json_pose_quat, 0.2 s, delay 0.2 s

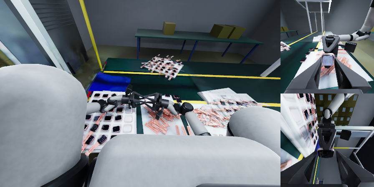R 424 9 142, 22 98 0, 0 0 100, 56. L 423 22 142, -1 -100 0, -100 1 0, 36. Base. Camera 60 56 567, 70 -2 -71, 1 -100 4
{"right": {"position": [0.424, 0.009, 0.142], "rotation": [0.077, 0.077, 0.704, 0.702], "gripper": 0.056}, "left": {"position": [0.423, 0.022, 0.142], "rotation": [0.504, 0.498, -0.503, 0.495], "gripper": 0.036}, "base": [0.000, 0.000, 0.000]}

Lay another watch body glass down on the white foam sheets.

{"right": {"position": [0.424, 0.010, 0.141], "rotation": [0.077, 0.077, 0.708, 0.698], "gripper": 0.033}, "left": {"position": [0.423, 0.022, 0.143], "rotation": [0.503, 0.498, -0.503, 0.496], "gripper": 0.025}}
